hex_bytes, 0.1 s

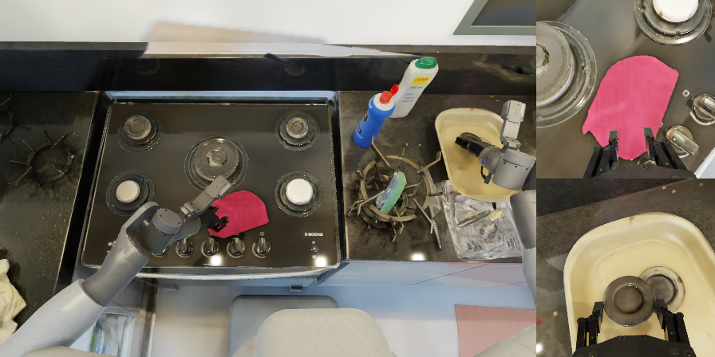R 583 902 469, 19 74 65, 96 -1 -27, 62. L -131 934 267, 36 85 39, 73 0 -69, 32. Camera 982, 0 93 37, 100 0 0

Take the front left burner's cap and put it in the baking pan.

7E580B82E7FF80B800B257FF7F97FB8077FA80C93C
